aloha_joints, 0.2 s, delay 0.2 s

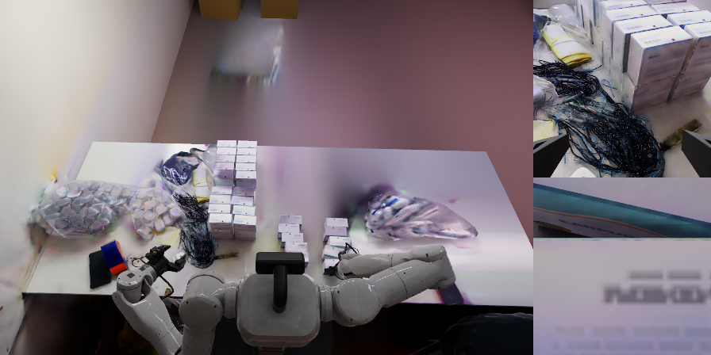R joints 4 -21 -67 -119 116 2 -35, 230 -296 27, 20 1 -98, -1 -100 -1, 41. L joints 123 -80 -152 -120 1 30 -83, 248 401 229, 73 -35 -59, -38 -92 6, 90. Camera -186 37 1439, 56 0 -83, 2 -100 1
[2.152, -1.404, -2.648, -2.095, 0.021, 0.522, -1.454, 1.00, 0.071, -0.369, -1.176, -2.075, 2.019, 0.038, -0.617, 0.45]

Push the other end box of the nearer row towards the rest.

[2.152, -1.404, -2.648, -2.095, 0.021, 0.522, -1.454, 1.00, 0.077, -0.413, -1.134, -2.004, 2.070, 0.080, -0.582, 0.45]
